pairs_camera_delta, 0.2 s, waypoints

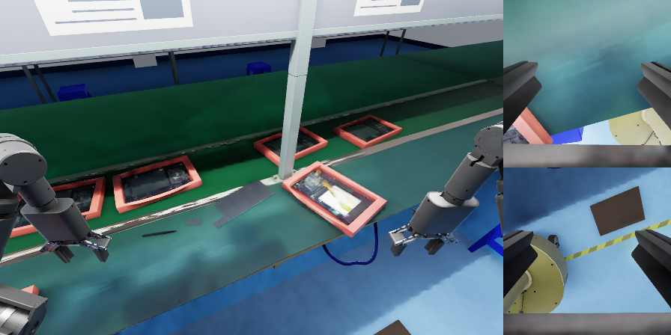R 414 219 621, -1 77 63, 100 -2 4, 78. L -427 239 624, 1 79 61, 100 -2 2, 78. Base. Head 0 37. Camera 685, 0 -79 -61

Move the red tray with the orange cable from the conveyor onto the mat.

R: position x=+0 y=+0 z=+0 | L: position x=+0 y=+0 z=+0 | base forward=+5 left=+0 turn_left=-1.1
